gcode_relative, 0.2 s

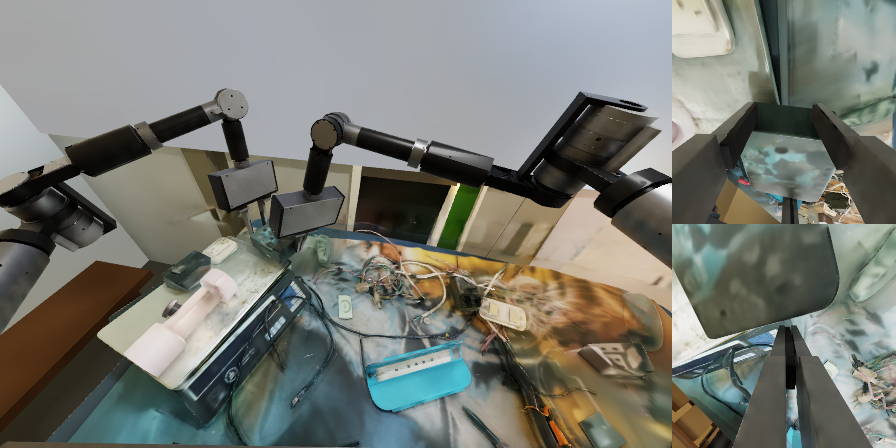R 539 97 162, 1 26 -97, 58 -79 -21, 0. L 607 217 172, -22 -7 -97, 83 -54 -15, 40. Base. Head 0 42. Camera 142 -1 582, 76 1 -65, 1 -100 0

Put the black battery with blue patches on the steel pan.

T1 G91 G1 X-5.6 Y5.0 Z0.2 A0.3 B0.0 C0.6 S0.0
T2 G91 G1 X-6.8 Y5.3 Z0.4 A0.3 B-0.2 C0.7 S39.8
